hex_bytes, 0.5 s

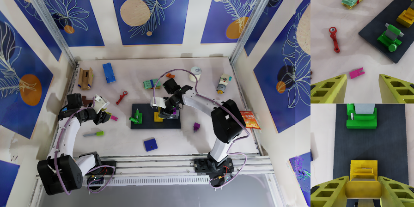R 9 860 448, -53 85 0, 0 0 100, 35. L -273 805 424, 53 69 49, 68 0 -74, 41. Camera 949, -2 86 51, 100 2 0

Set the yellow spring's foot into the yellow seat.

7F3801830800800800FFF8008008008008008008C2
